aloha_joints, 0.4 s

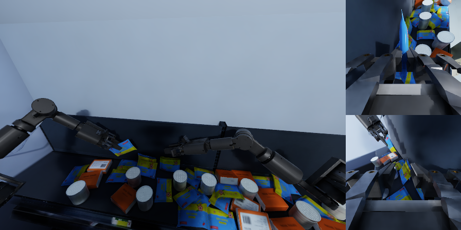R joints -33 67 41 -93 74 52 -3, 576 12 225, 36 82 -44, 85 -49 -21, 32. L joints -145 -58 122 -81 -85 86 55, 618 293 207, 18 -68 -71, -98 -11 -13, 7. Torso joints 285. Base. Camera 107 -1 653, 90 -1 -44, 0 -100 1
[-2.538, -1.017, 2.130, -1.409, -1.475, 1.502, 0.967, 0.09, -0.583, 1.173, 0.715, -1.624, 1.295, 0.909, -0.060, 0.41, 0.285, 0.000, 0.000, 0.000]

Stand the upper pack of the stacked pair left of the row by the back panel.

[-2.543, -1.028, 2.077, -1.316, -1.588, 1.543, 0.921, 0.02, -0.673, 1.149, 0.758, -1.689, 1.320, 0.817, 0.039, 0.44, 0.285, 0.000, 0.000, 0.000]
